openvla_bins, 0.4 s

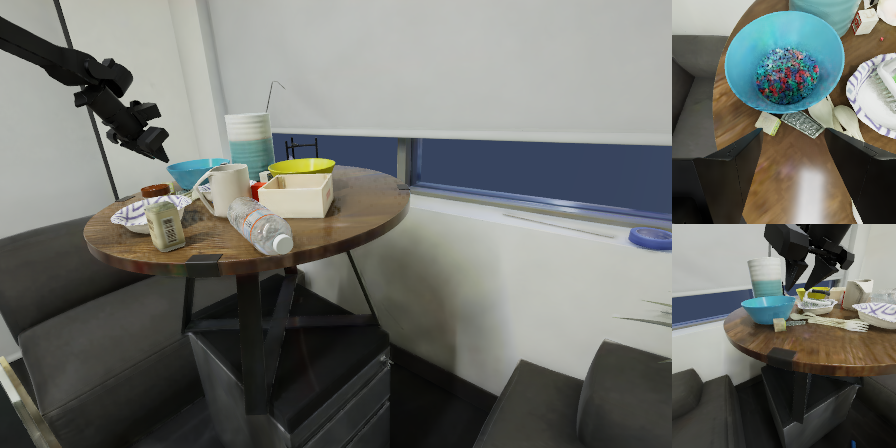R -459 -172 846, 30 55 78, 84 25 -49, 57. Camera 230, -5 -93 -36

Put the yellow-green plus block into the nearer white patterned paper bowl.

95 137 140 129 159 144 177
